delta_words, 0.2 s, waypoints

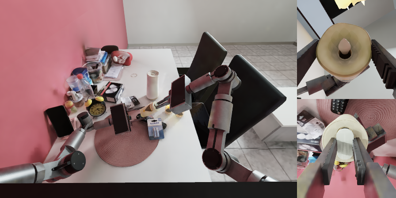R 46 472 429, -65 74 19, -17 11 -98, 17. L -30 556 451, 96 -14 23, -26 -46 85, 52. Base. Camera 674, -1 71 71, 100 1 0

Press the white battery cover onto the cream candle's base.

R down 1 tipaway 0 close 3 L right 0 tipaway 0 close 41
